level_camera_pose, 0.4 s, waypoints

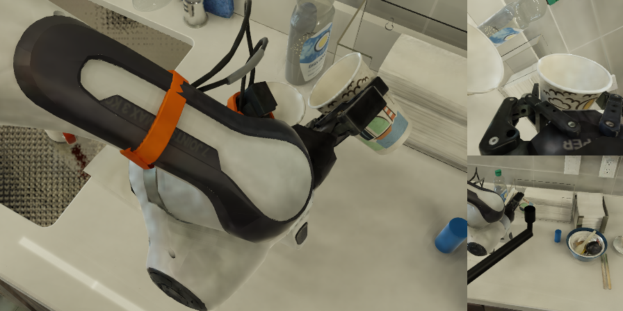R 158 569 419, 62 16 77, 45 -88 -18, 79. Camera 748, 0 86 51, 100 0 0
R540642355562516577545412482079

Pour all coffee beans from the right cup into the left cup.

R536640356562507578522403491079
